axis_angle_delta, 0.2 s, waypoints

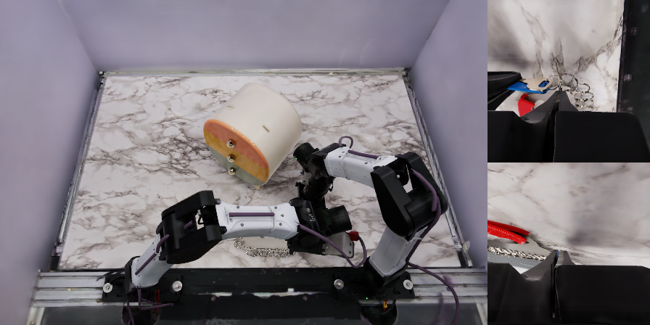R 165 -127 22, -26 24 -94, -16 -97 -20, 3. L 108 -110 33, 7 -24 -97, -98 16 -11, 2. Camera -164 38 965, 49 0 -87, -1 -100 0

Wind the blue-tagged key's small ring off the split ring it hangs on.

right position: 0.5 -0.1 -0.7; rotation: 0.77 0.30 -0.56 0.5; gripper: 0.0
left position: -0.1 0.0 -0.1; rotation: 0.78 0.57 -0.27 0.3; gripper: 0.0
